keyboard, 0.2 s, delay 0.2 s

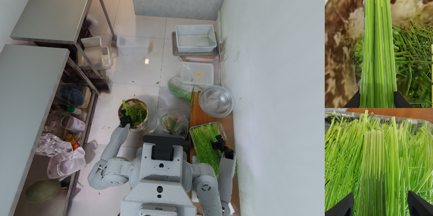R 472 1353 182, -22 76 61, 94 0 34, 58. L -330 1446 416, -14 82 56, 97 0 24, 31. Camera 1490, 1 94 34, 100 -1 0

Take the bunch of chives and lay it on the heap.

R> a9 r9 w18 i1 j6 L> d2 r24 s1 x6
